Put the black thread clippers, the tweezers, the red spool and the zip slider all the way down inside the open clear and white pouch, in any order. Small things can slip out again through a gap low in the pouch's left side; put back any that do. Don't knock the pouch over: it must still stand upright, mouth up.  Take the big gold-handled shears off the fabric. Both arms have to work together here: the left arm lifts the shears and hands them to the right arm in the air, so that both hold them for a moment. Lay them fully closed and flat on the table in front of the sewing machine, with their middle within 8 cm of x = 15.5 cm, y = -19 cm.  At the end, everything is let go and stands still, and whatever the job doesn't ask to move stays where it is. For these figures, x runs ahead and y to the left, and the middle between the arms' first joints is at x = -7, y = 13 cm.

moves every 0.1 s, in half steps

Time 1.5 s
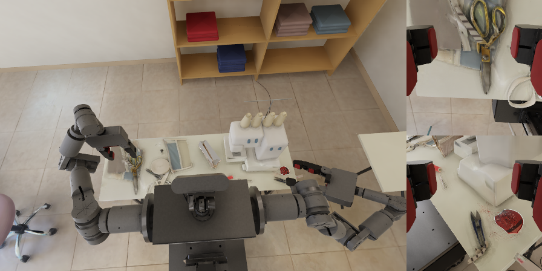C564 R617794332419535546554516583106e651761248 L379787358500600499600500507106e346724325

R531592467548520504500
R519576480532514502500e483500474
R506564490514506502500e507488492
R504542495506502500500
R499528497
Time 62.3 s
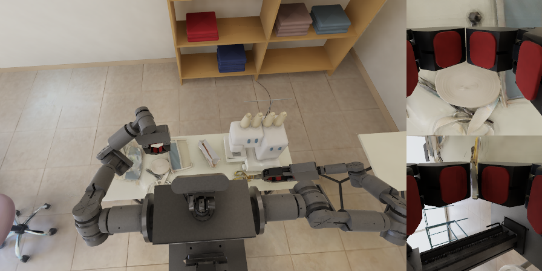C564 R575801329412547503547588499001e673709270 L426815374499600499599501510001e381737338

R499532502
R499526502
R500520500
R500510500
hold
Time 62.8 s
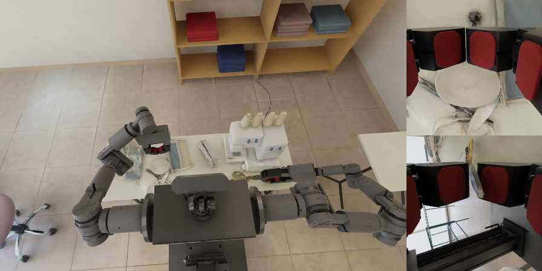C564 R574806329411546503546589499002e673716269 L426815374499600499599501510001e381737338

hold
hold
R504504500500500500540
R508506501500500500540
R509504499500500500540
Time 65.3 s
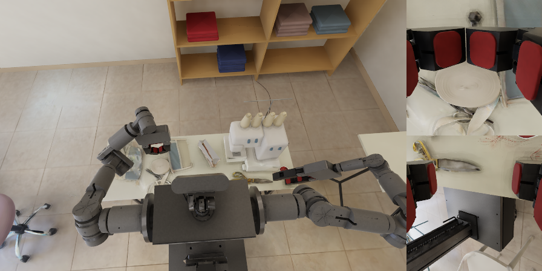C564 R607810328434575502575566498106e674701263 L426815374499600499599501510001e381737338

R535498499
R530488499
R526480500
R522462498
R520446499
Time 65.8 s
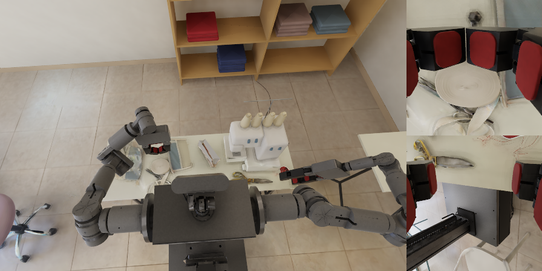C564 R615804328434575501575566498106e674700263 L426815374499600499599501510001e381737338

R512442498
R507442499
R505458498
R503472499
R502486501
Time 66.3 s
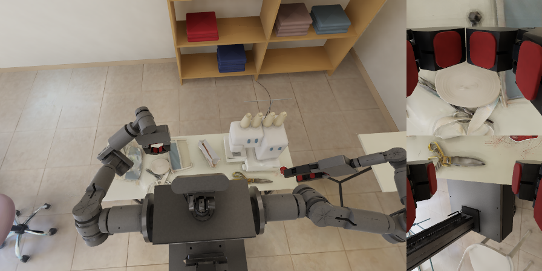C564 R616793328433575502575567498106e673700261 L426815374499600499599501510001e381737338

hold
hold
hold
L502510512
L504522521
L508532529
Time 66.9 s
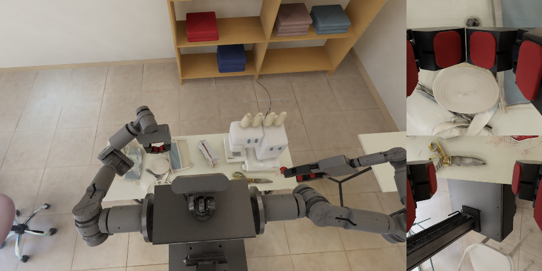C564 R616793328433574502574567498106e673700261 L427817377499600500599501510001e382737338

L509538536
L505534524
L503528510
L501524503
L499524502e506524490
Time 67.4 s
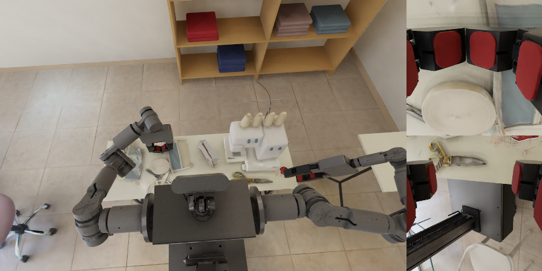C564 R616793328433574502574567498106e673700261 L428825381499600500600501510001e383739337

L499522502e506526490
L500520500
L495510502500510500500
L491502505500518500500
L484500508500532500500
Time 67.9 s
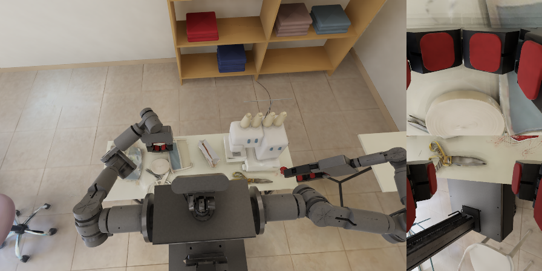C564 R616793328433574502574567498106e673700261 L427828382499600500600501499000e383741336

L476500512500544500500
L473500513500548500500
L473500513500548500500e482498497
L474500511500548500500e482500497
L473502513500548500500
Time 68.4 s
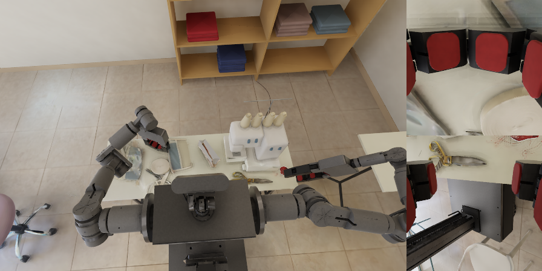C564 R616793328433574502574567498106e673700261 L420828386500600500589500455000e379739336

L473502513500546500500
L476500512500542500500
L482500508500530500500
L488500504500518500500
L495488502500508500500e501504498
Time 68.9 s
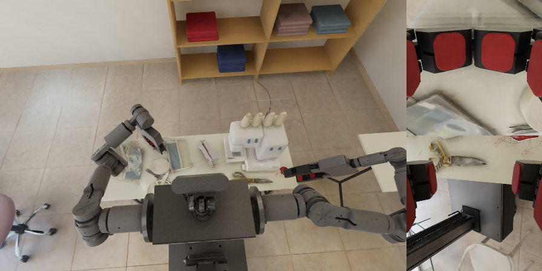C564 R616793328433574502574567498106e673700261 L415828387499600500573501431000e374736336

L497476501e506500500
L498462499
L500450500
L514454497503498482514
L525462491506498464514
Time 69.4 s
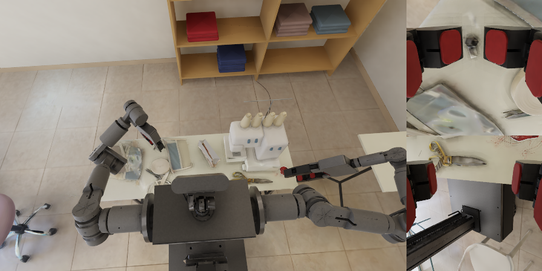C564 R616793328433574502574567498106e673700261 L417818387509600502572495431012e370737333

L537472485510498444538
L545480480512496429532
L537484478518494425527
L532482481524494426534
L513490484532490442513
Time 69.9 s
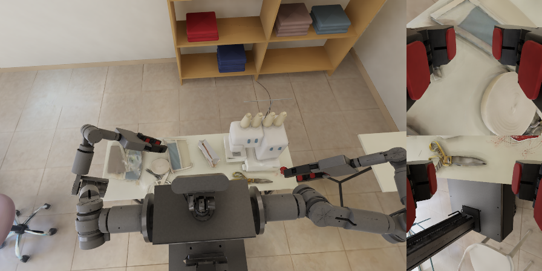C564 R616793328433574502574567498106e673700261 L427812383566573519561464429068e348759300

L494492489540484456516
L479494494545480469500
L465494501548476478506
L461496501550476484505
L453498504550474488493
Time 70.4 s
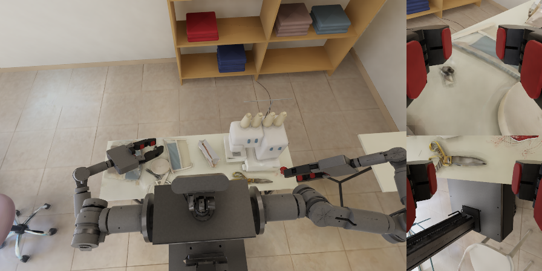C564 R616793328433574502574567498106e673700261 L421809383573537558567483427065e361779257

L452498506550472488500
L452498506550472488500e621522441
L467520506534480490495
L483544504519490495485
L495536502508496497500
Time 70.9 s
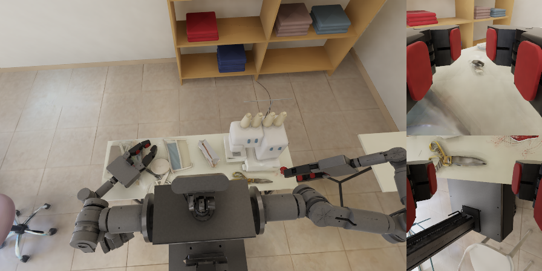C564 R616793328433574502574567498106e673700261 L411815385562511577578500437052e382784246

L499522502501498498507
L499508502
hold
L500500500500500500506
L500500500500500500511
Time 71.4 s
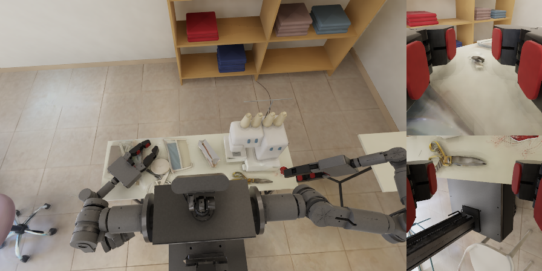C564 R616793328433574502574567498106e673700261 L412816385562510578578500438060e382784247

hold
hold
hold
L500500500500500500507
hold
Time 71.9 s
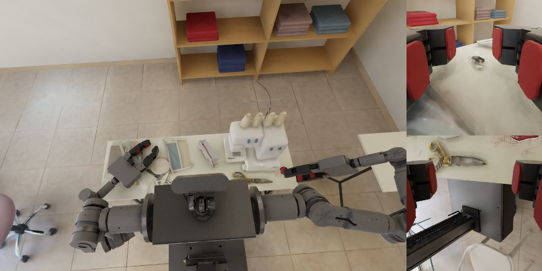C564 R616793328433574502574567498106e673700261 L412816385562510578578500438056e382784247

hold
hold
L500500500500500500512
hold
hold
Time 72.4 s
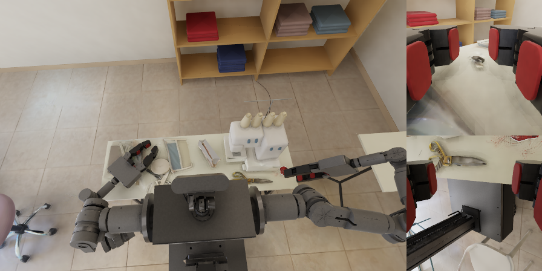C564 R616793328433574502574567498106e673700261 L412816385562510578578500438047e382784247

hold
L500500500500500500511
hold
hold
hold
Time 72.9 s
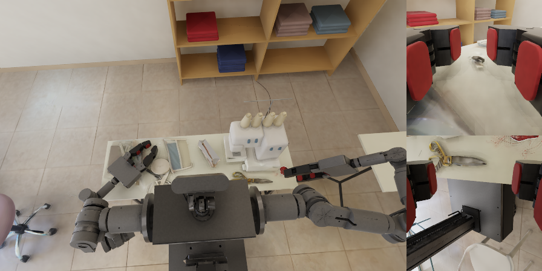C564 R616793328433574502574567498106e673700261 L412816385562510578578500438052e382784247

L500500500500500500510
hold
hold
hold
L500500500500500500508
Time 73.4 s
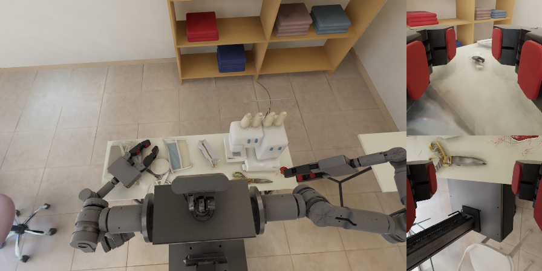C564 R616793328433574502574567498106e673700261 L412816385562510578578500438060e382784247

hold
hold
hold
L500500500500500500512
hold
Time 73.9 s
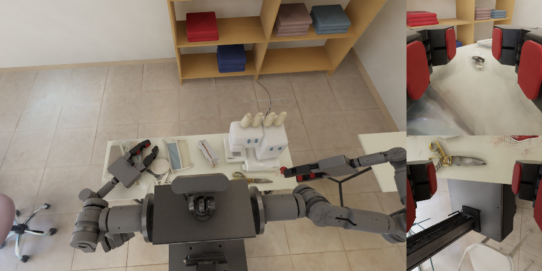C564 R616793328433574502574567498106e673700261 L412816385562510578578500438053e382784247

hold
L500500500500500500506
L500500500500500500509
hold
hold
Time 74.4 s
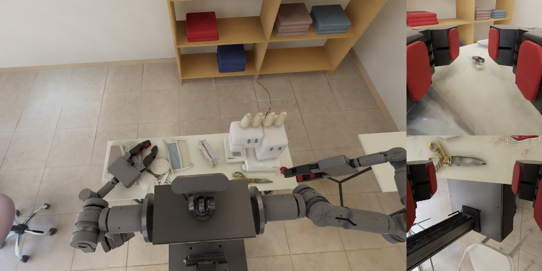C564 R616793328433574502574567498106e673700261 L412816385562510578578500438047e382784247

hold
L500500500500500500511
hold
hold
L500500500500500500505
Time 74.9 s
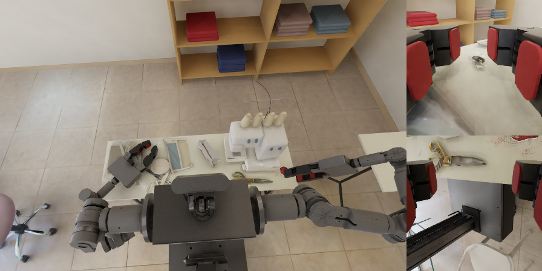C564 R616793328433574502574567498106e673700261 L412816385562510578578500438054e382784247

L500500500500500500509
hold
hold
L500500500500500500506
L500500500500500500510
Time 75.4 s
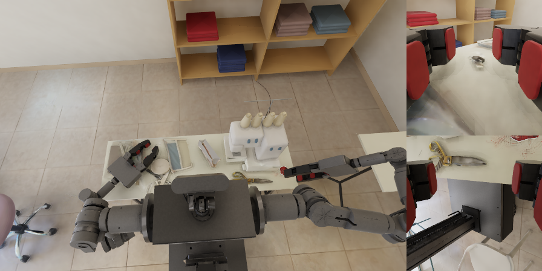C564 R616793328433574502574567498106e673700261 L412816385562510578578500438060e382784247

hold
hold
L500500500500500500507
L500500500500500500509
hold
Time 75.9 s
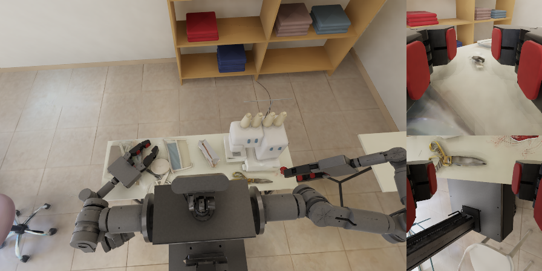C564 R616793328433574502574567498106e673700261 L412816385562510578578500438051e382784247

hold
L500500500500500500509
L500500500500500500507
hold
L500500500500500500505
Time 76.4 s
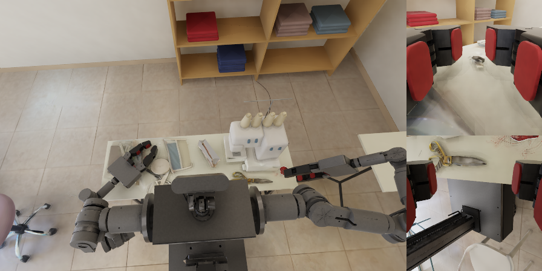C564 R616793328433574502574567498106e673700261 L412816385562510578578500438051e382784247

L500500500500500500506
hold
hold
L500500500500500500506
L500500500500500500511
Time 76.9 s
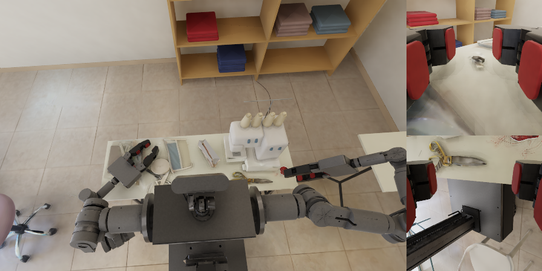C564 R616793328433574502574567498106e673700261 L412816385562510578578500438060e382784247

hold
hold
L500500500500500500508
L500500500500500500507
hold
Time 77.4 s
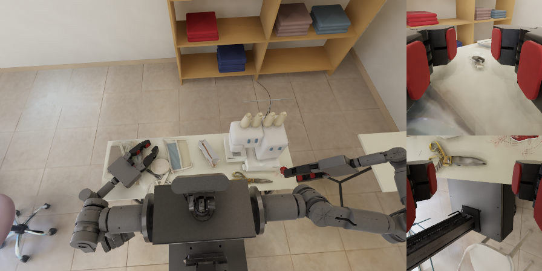C564 R616793328433574502574567498106e673700261 L412816385562510578578500438050e382784247

hold
L500500500500500500510
L500500500500500500507
hold
hold
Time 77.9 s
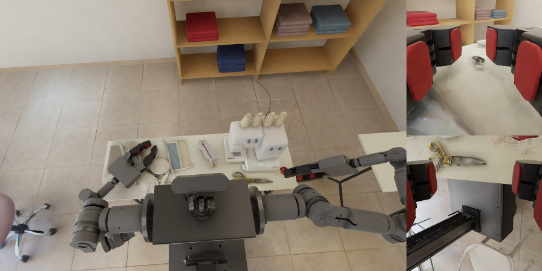C564 R616793328433574502574567498106e673700261 L411816385562510578578500438051e382784247

L500500500500500500511
hold
hold
hold
L500500500500500500507
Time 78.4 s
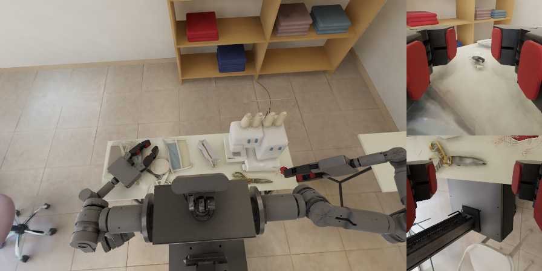C564 R616793328433574502574567498106e673700261 L411816385562510578578500438059e382784247

hold
hold
hold
L500500500500500500507
hold
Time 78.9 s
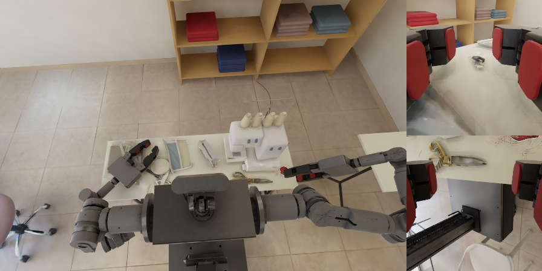C564 R616793328433574502574567498106e673700261 L411816385562510578578500438056e382784247

hold
hold
L500500500500500500510
hold
hold
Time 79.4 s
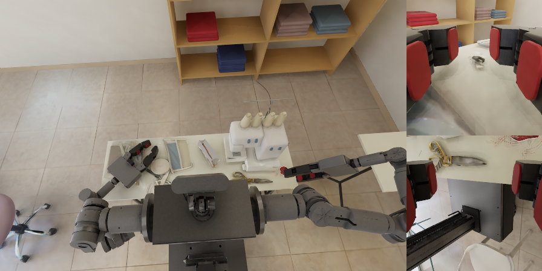C564 R616793328433574502574567498106e673700261 L411816385562510578578500438048e382784247

hold
L500500500500500500510
hold
hold
hold
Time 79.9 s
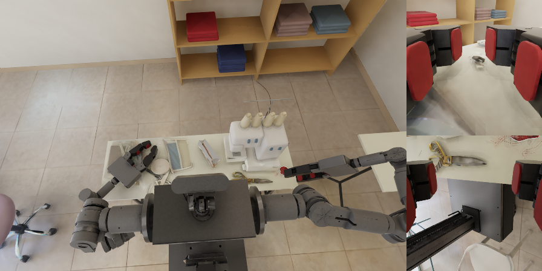C564 R616793328433574502574567498106e673700261 L411816385562510578578500438050e382785247

L500500500500500500509
L500500500500500500505
hold
L505510498500498500500
L510520496500494500506
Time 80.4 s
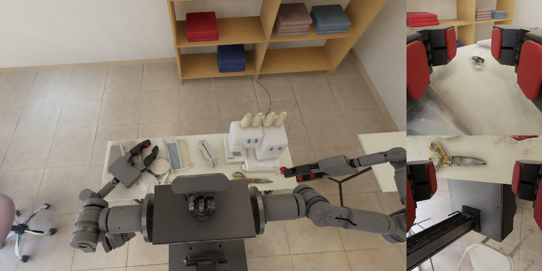C564 R616793328433574502574567498106e673700261 L412817385561509579579500439060e384785247

L510518496500492500500
L510518496500494500500
L505512498
L500510500501498503510
L500510500
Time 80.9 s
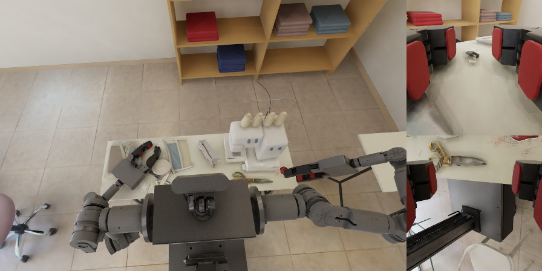C564 R616793328433574502574567498106e673700261 L414819385558508581581498442052e389785245

L500510500
L498510499502502505508
L499510497502502505506
L501510498
L498510499502500505507
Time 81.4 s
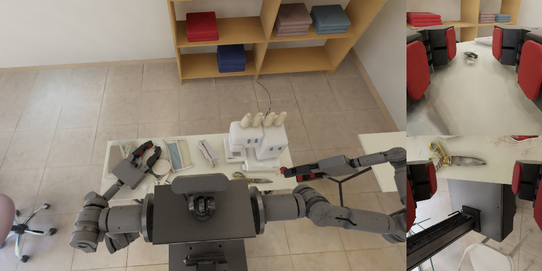C564 R616793328433574502574567498106e673700261 L415819385559507581581497441059e389785246

L499510497
L499512497
L498510499502500505507
L501510498
L499510497
